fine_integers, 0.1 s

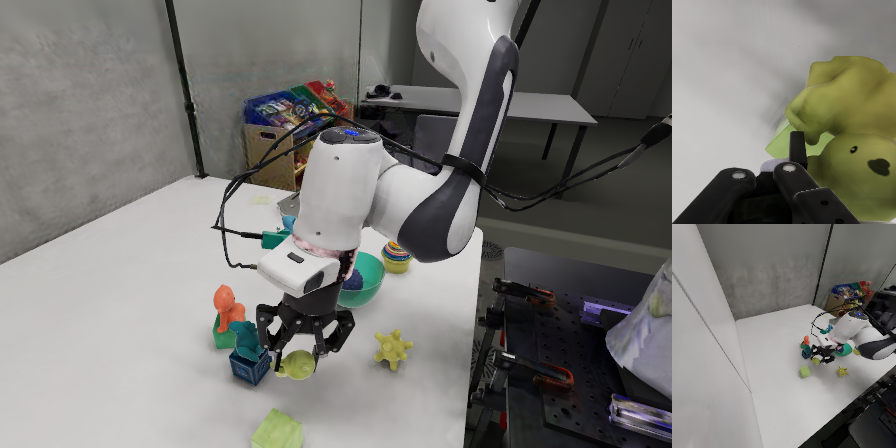R 502 190 135, 16 21 -96, -83 -49 -24, 51. Camera 318 479 571, 33 -80 -50, -93 -38 0
50166,19026,13476,-25083,14085,-486,5148

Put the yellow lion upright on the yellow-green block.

49875,21441,14285,-23052,13206,1737,1192
